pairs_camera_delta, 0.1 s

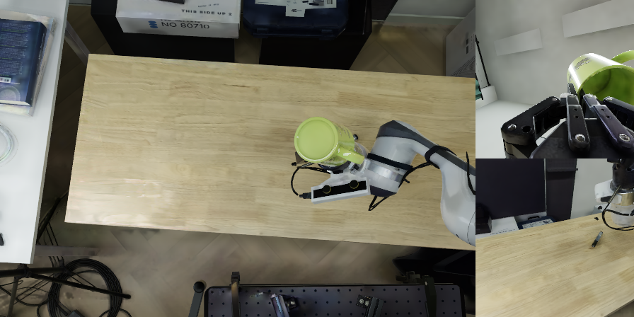R 145 -20 925, -50 -8 -86, 86 -21 -47, 6. Camera 1340, 0 -19 -98

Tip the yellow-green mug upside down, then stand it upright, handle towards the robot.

position x=+32 y=-4 z=-59 rotation rx=-1.0 ry=-15.4 rz=+7.7 grip=-5
